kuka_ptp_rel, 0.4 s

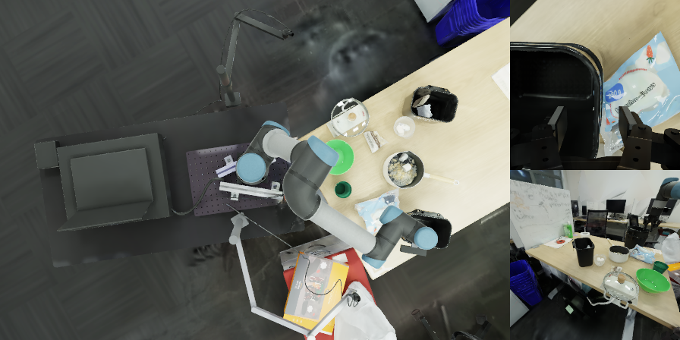R joints -214 -66 86 -115 -88 65, 631 -246 231, 10 -2 -99, -98 15 -10, 45. Camera 47 4 1987, -2 -1 -100, 100 0 -2

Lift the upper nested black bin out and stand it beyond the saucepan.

PTP_REL {A1 0.08, A2 0.87, A3 1.17, A4 -2.20, A5 0.00, A6 0.03}
GRIP(33.6)
